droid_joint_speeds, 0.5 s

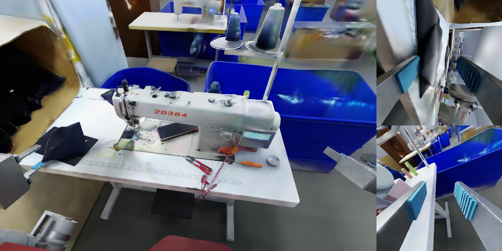R joints 101 -71 78 118 11 -58 -142, 448 -400 118, 90 16 -41, -1 -92 -39, 44. L joints -100 -92 8 -112 -63 94 -21, 346 593 54, 96 -3 -29, 29 -1 96, 59. Torso joints 0. Base. Head 9 46. Camera 56 10 586, 69 10 -71, 14 -99 0

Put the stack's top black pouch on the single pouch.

[0.00, 0.00, 0.00, 0.00, 0.00, 0.00, 0.00, 0.40, -0.13, 0.09, 0.27, -0.28, 0.53, 0.28, -0.39, 0.01, 0.000, 0.000, 0.000, 0.000, 0.00, 0.00]
